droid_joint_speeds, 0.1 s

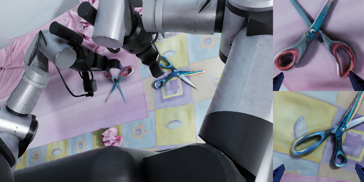R joints -61 -40 51 -101 -65 96 57, 352 -99 102, 0 -3 -100, -99 -14 0, 103. L joints -61 35 -52 -82 60 88 -122, 414 107 58, 0 0 -100, 38 93 0, 96. Camera 77 -264 708, 28 39 -88, -23 -86 -45

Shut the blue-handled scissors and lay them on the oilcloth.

[0.14, 0.06, -0.03, -0.08, 0.17, 0.01, 0.75, 0.00, 0.00, 0.00, 0.00, 0.00, 0.00, 0.00, 0.00, 0.06]
